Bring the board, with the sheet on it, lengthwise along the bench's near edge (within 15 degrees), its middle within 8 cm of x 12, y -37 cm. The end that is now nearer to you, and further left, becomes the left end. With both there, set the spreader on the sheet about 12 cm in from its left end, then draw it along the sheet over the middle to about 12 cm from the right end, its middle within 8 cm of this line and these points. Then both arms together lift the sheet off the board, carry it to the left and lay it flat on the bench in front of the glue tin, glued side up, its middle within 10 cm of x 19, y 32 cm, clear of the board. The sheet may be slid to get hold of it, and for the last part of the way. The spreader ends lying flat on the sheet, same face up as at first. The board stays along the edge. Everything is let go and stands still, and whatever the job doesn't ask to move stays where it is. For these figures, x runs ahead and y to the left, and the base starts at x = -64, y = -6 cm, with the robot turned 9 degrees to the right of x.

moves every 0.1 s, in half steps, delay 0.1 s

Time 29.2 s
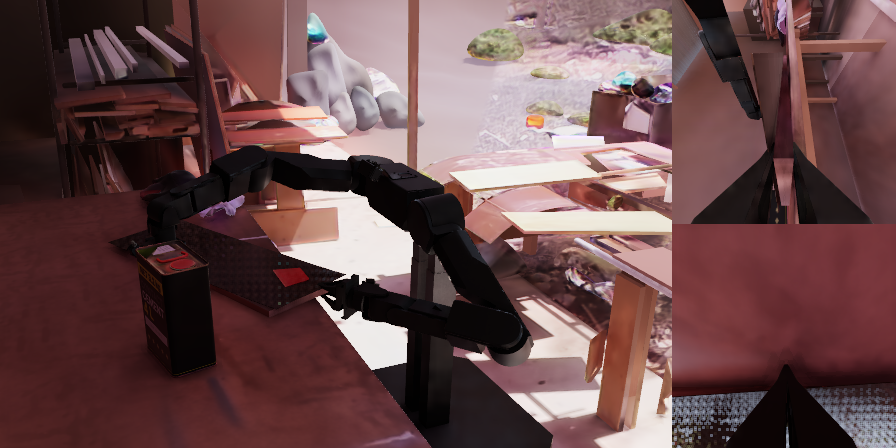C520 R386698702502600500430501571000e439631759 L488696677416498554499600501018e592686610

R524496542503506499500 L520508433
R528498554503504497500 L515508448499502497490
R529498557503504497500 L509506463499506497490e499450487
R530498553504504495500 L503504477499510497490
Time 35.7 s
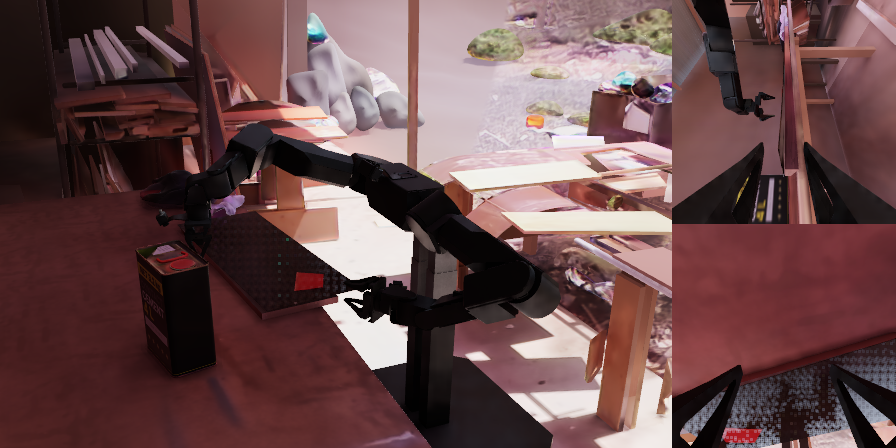C520 R408681700498600502488498599099e443617761 L503693671417500555500600501045e594655603

R520506435498522499500 L498490499
R518504438498520499500 L486494492
R518510445499520497500 L477496488
R515518458501514498500 L463490479500498506500
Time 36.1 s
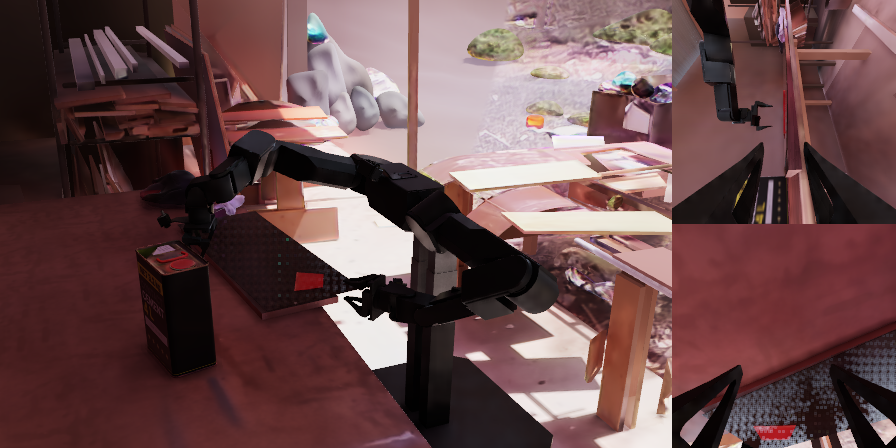C520 R411679689497600501504499600099e446619750 L502692671418502557503600500045e593655603

R513524467501508498500 L457492474500496506500
R512528477 L453494468498496506500
R513530479 L451494465498496506500
R513528484 L450496465498494506500
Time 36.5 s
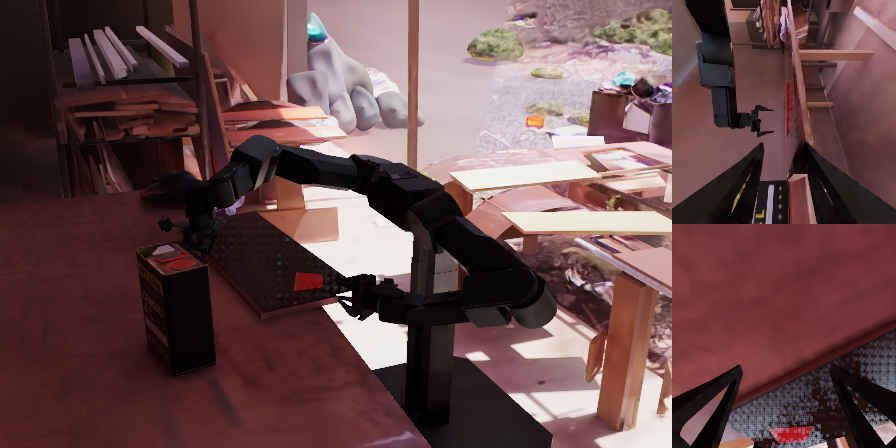C520 R412682684497600501508499600099e447620745 L495691669419501559502600501045e595663604

R512524486 L450498463498494506500
R510520491 L459496468498494504500
R509518493 L466500471499494502500
R509516495 L486502477
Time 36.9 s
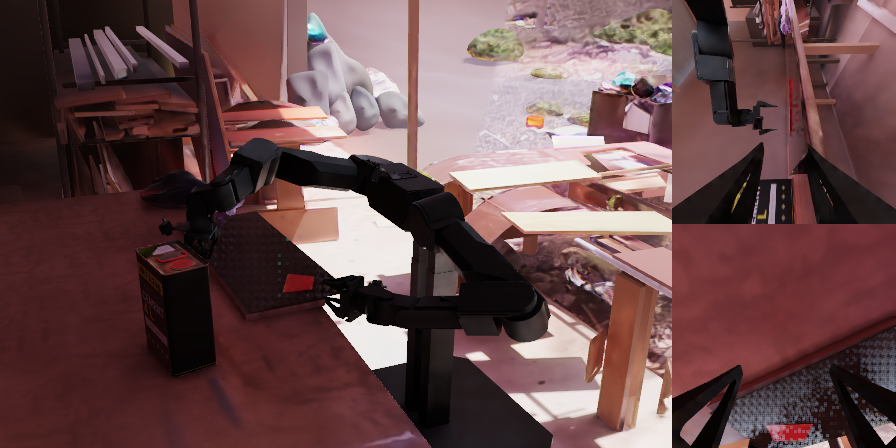C520 R412683683497600501508499600099e447622743 L489690665419501558500600500045e595668605

R509516495 L501504477
R509516495 L526514474
R509516495 L542520472
R507512494 L529524477496498494500
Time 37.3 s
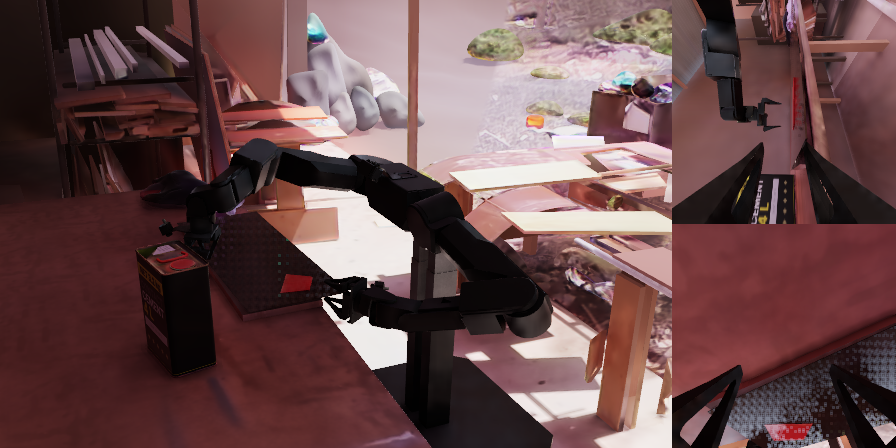C520 R413684683498600501507499600099e447622743 L494690662417497556498600503045e595663604

R503506497 L520520478495500496500
L519508473
L522522472491500494500
L517518474493500497500
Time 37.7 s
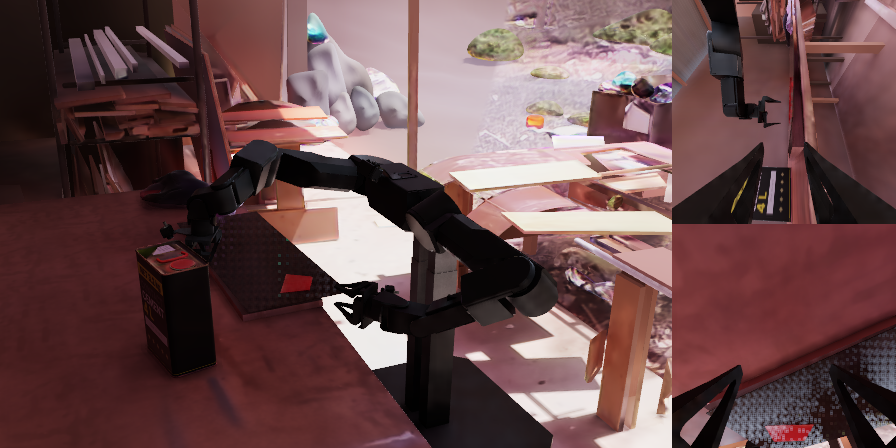C520 R413684683498600501507499600099e447623743 L498691659417497556499600503045e592651602

L515516480
L510518487495500496500
L510518487495500496500
L510512485
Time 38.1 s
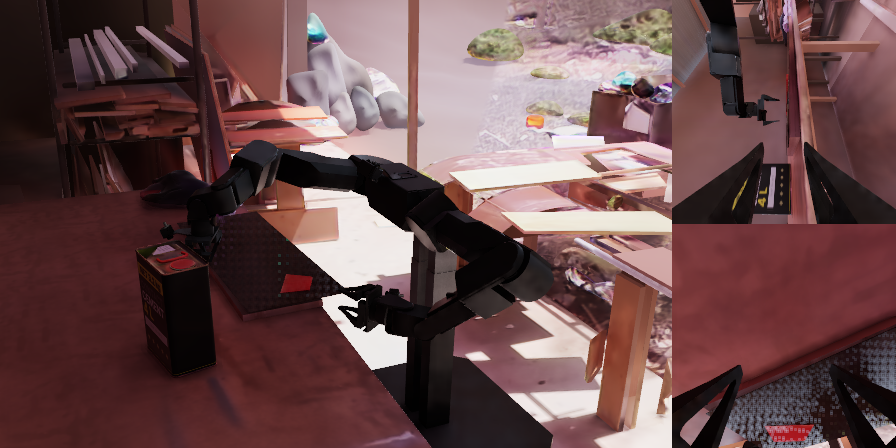C520 R413685683498600501507499600099e447623743 L500691657417496556498600503045e587644601

L512518486495500496500
L512514486494500498500
L509514489494502498500
L504514491495502496500
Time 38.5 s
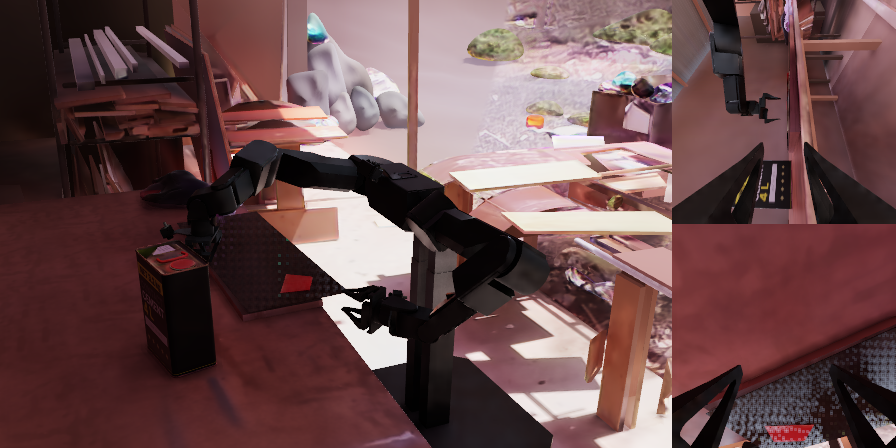C520 R413685683498600501507499600099e447623743 L502693655417498556498600502045e584641600

L501510492
L502508494
L500508494
L500508494
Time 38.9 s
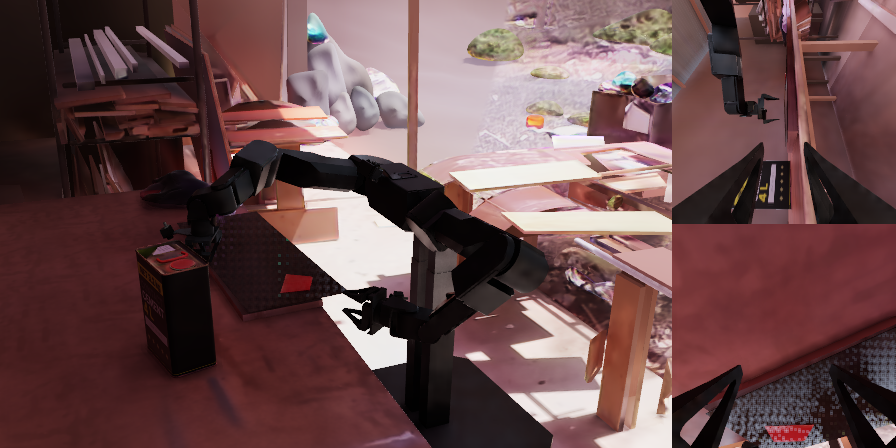C520 R413685683498600501507499600099e447623743 L502693655417498556499600502045e583640600

L500506494
L502504496
hold
hold
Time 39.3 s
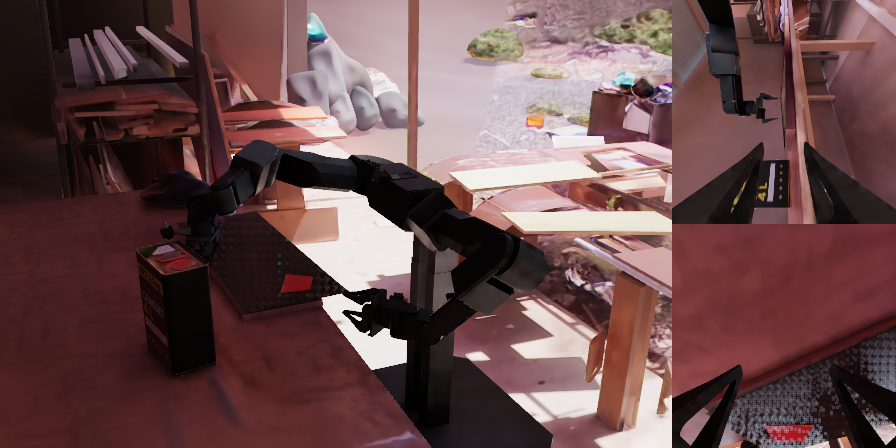C520 R413685683498600501507499600099e447623743 L503694654417499556500600501045e583640600

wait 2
B496502500
B491504500
B487506500
B483508500
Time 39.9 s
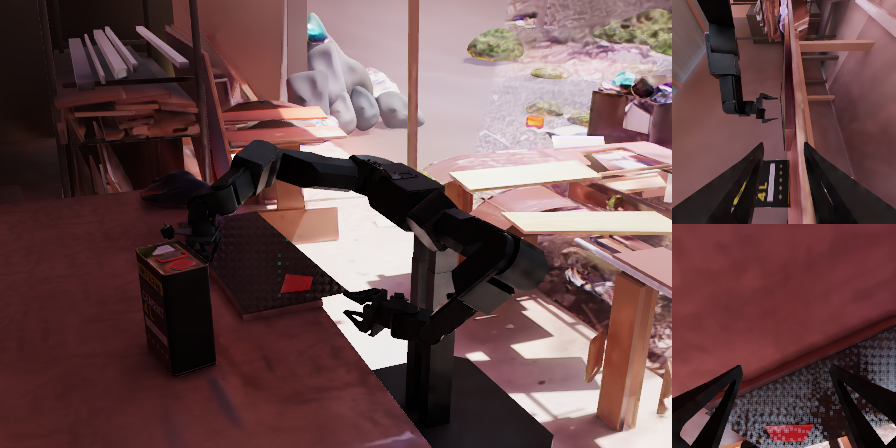C520 R415685683498600501507499600099e449623743 L504694654417499556500600501045e584639600

B482509500
B482509500
B482509499
B482509499
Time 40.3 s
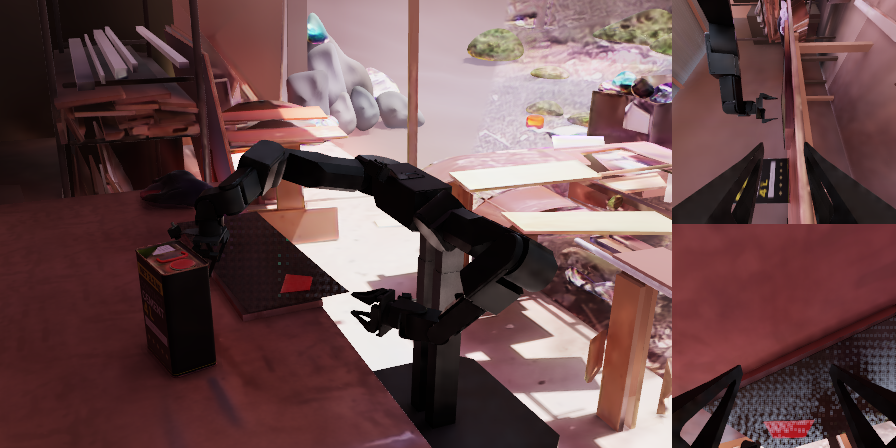C520 R420685682498600501507499600099e453623742 L509694654417499556500600501045e589639600

B482509499
B482510500
B482510500
B482510499
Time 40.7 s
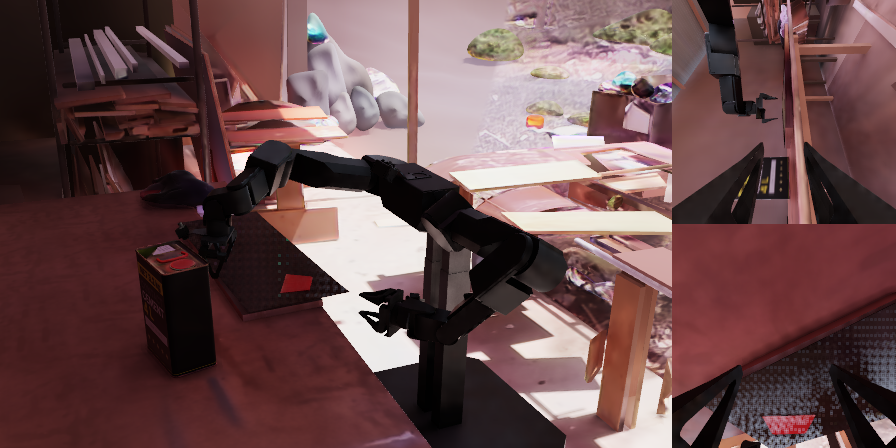C520 R424685682498600501507499600099e458623742 L514694653417499556500600501045e593639600

B482509499
B482509499
B483509499
B483509499
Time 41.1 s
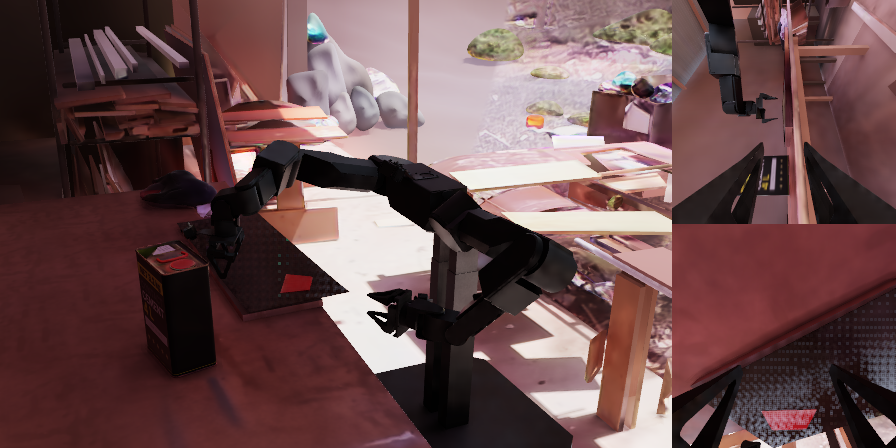C520 R429685682498600501507499600099e463623742 L518694653417499556500600501045e598639599

B483509499
B482509499
B482509499
B482509499
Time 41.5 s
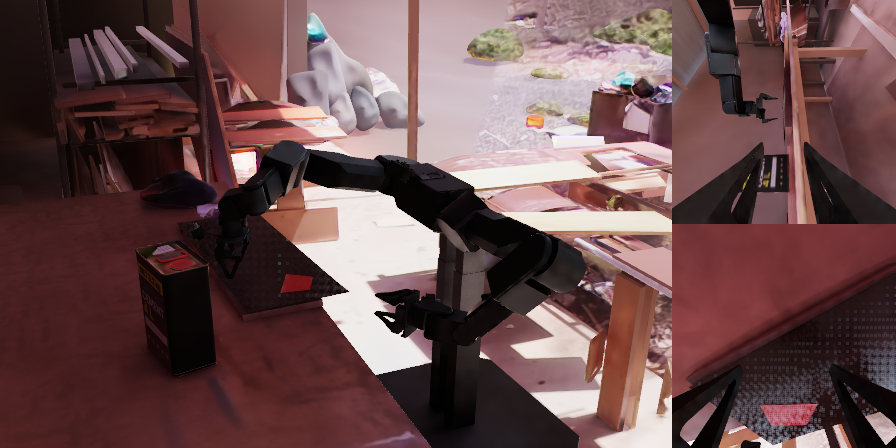C520 R434685682498600501507499600099e468623741 L523694653417499556500600501045e603639599

B482509500
B482509500
B482509499
B482510499
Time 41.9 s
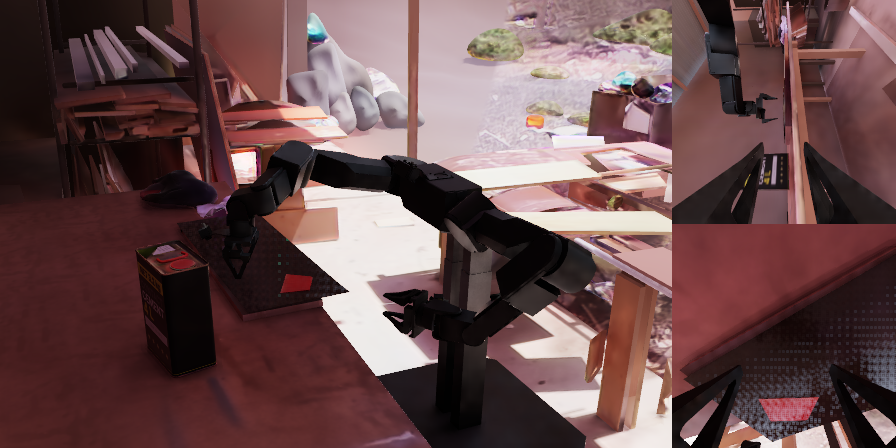C520 R439685681498600501508499600099e473623741 L528694653417499556500600501045e608639599

B482510499
B482510499
B482509499
B482509499
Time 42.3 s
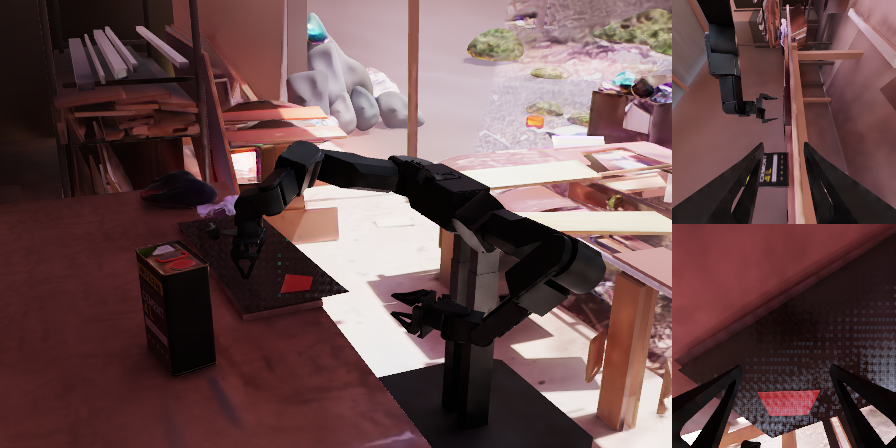C520 R444685681498600501508499600099e478623741 L533694652417499556500600501045e613639598

B482509499
B482509499
B482509499
B482509500
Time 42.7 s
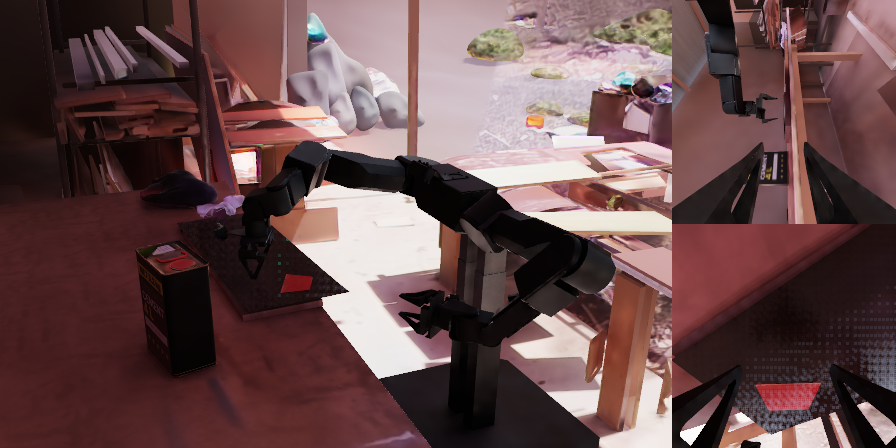C520 R449685681498600501508499600099e483623741 L538694652417499557500600501045e617639598

B482509500
B483509499
B483509499
B483509499
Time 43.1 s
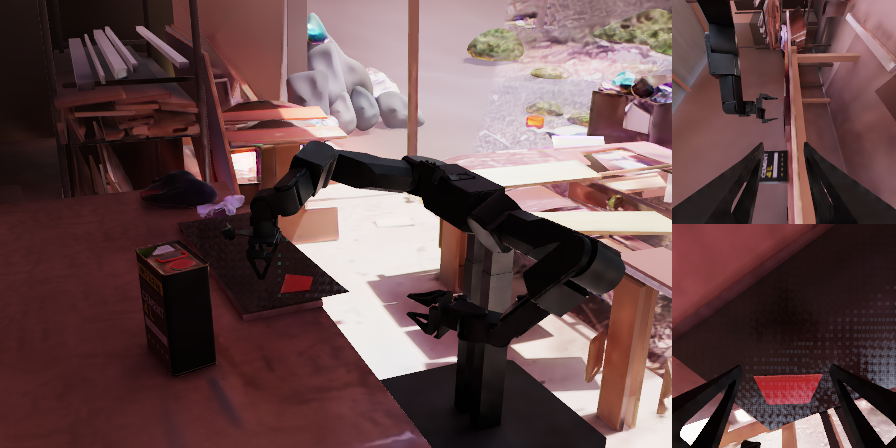C520 R454685681498600501508499600099e488623741 L543694652418499557500600501045e622639597

B482509499
B482509499
B482510499
B482510499
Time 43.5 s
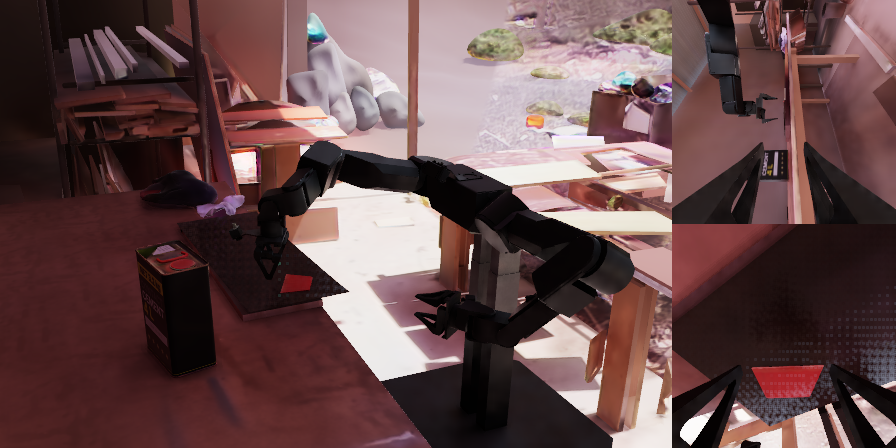C520 R458685681498600501508499600099e493623740 L547694651418499557500600501045e627639597

B482510500
B482509500
B482509499
B482509499
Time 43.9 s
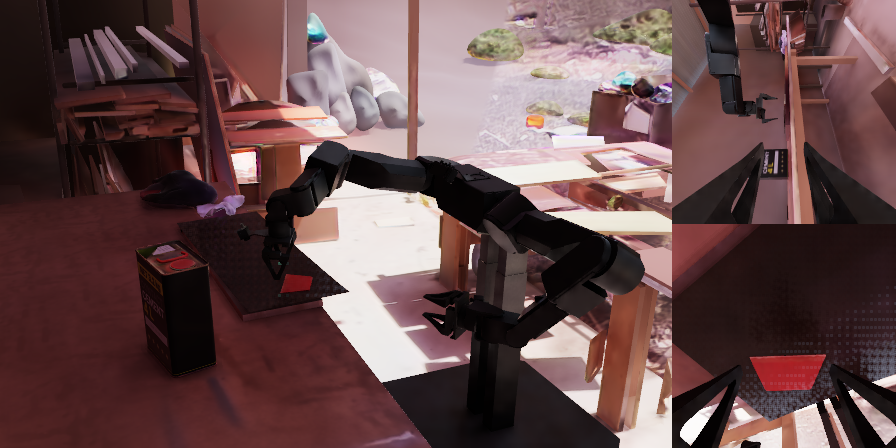C520 R463685680498600501508499600099e498623740 L552694651418499557500600501045e632639597

B482509499
B482509499
B482509499
B482509499
